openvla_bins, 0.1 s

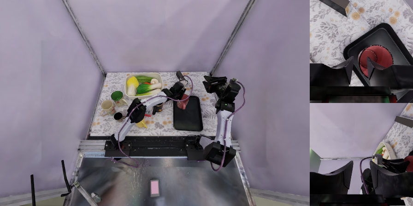R 332 -152 777, -19 -78 59, 17 57 80, 46. L 215 -69 1021, 55 -20 81, 77 50 -40, 35. Camera 972, -1 -51 -86

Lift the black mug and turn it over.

128 128 128 128 128 128 136 125 124 115 127 127 128 107
